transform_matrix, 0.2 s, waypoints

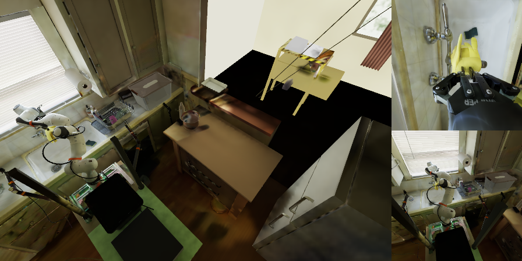R 711 31 232, -2 -16 -99, -100 -4 3, 16. Camera -1226 -92 1649, 43 -48 -77, -74 -67 0
matrix: 0.048 -0.999 -0.019 0.711 -0.987 -0.044 -0.156 0.031 0.155 0.026 -0.988 0.232; gripper: 0.016

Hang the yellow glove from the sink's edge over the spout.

matrix: 0.027 -1.000 -0.001 0.709 -0.989 -0.027 -0.145 0.036 0.145 0.005 -0.989 0.228; gripper: 0.055
